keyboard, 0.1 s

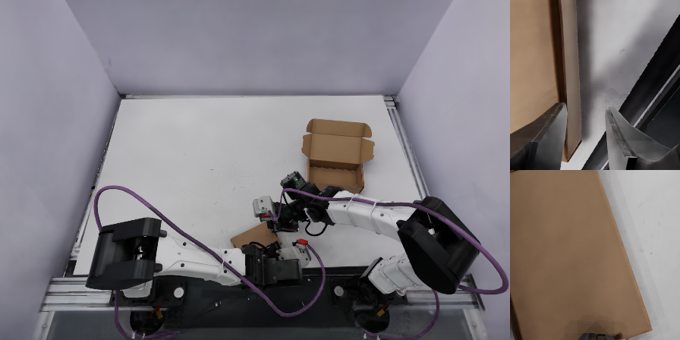R 53 816 283, -66 74 -8, -13 -1 99, 0. L 13 824 190, 22 86 46, 42 34 -84, 24. Camera 862, 0 86 51, 100 0 0

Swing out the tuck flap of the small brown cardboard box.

L> d1 s1
